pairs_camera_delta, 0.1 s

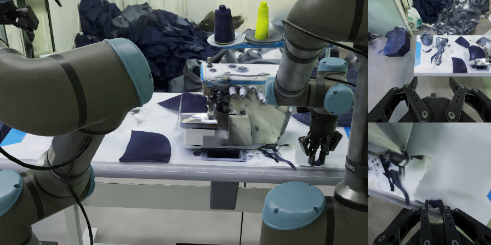R 403 115 1396, 0 87 50, 95 -15 26, 32. L -433 -215 1175, 4 53 85, 100 2 -6, 87. Camera 801, 0 -87 -49

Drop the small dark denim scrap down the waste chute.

R: position x=+0 y=+1 z=+0 grip=+15
